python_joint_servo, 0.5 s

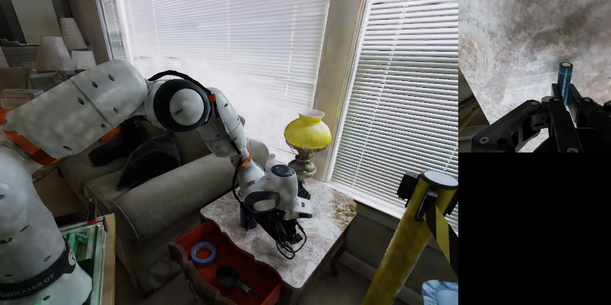R joints 15 64 -11 -92 31 165 -25, 687 29 38, 20 -1 -98, -12 99 -3, 13. Camera 236 -437 728, 36 82 -45, 92 -40 0
arm.servo_j([0.268, 1.121, -0.192, -1.607, 0.542, 2.884, -0.438])
arm.gripper.move(0.013)

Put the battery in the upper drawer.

arm.servo_j([0.202, 0.932, -0.020, -1.935, 0.554, 3.058, -0.667])
arm.gripper.move(0.000)
